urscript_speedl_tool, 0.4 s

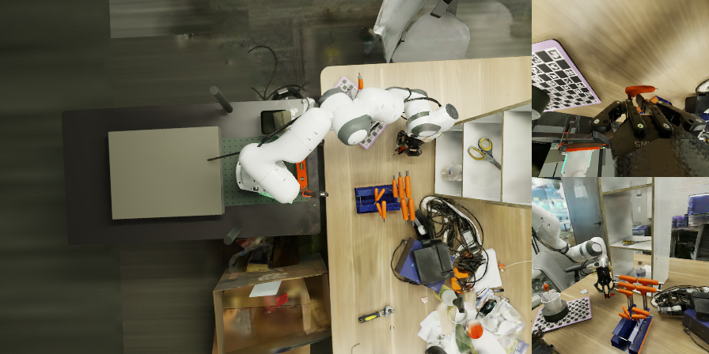R 525 1926 103, -34 86 -37, 64 -7 -76, 13. Camera 1996, -4 100 -1, 100 4 0

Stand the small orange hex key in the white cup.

speedl(in_tool([-0.028, -0.039, -0.042, -0.09, 0.52, -0.21]), a=5)
rq_move(255)
